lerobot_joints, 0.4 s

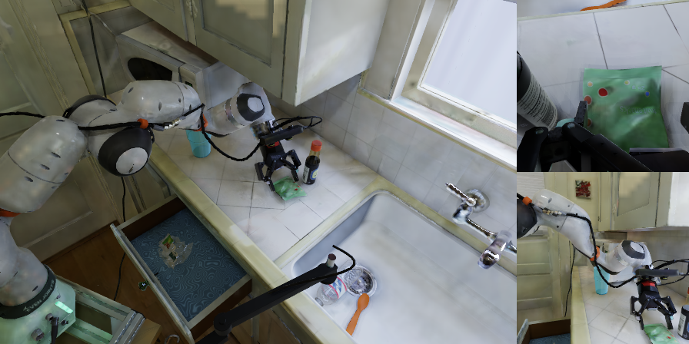R joints -29 56 7 -63 -52 100 -59, 580 -461 28, -44 -58 -68, -80 60 2, 88. Camera -113 -658 827, 64 27 -72, 40 -92 1
{"j1.pos": -28.7, "j2.pos": 55.7, "j3.pos": 7.0, "j4.pos": -63.4, "j5.pos": -51.9, "j6.pos": 99.6, "j7.pos": -59.2, "grip.pos": 100}

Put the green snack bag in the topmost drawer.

{"j1.pos": -29.7, "j2.pos": 55.8, "j3.pos": 6.7, "j4.pos": -64.9, "j5.pos": -52.5, "j6.pos": 103.0, "j7.pos": -58.2, "grip.pos": 100}
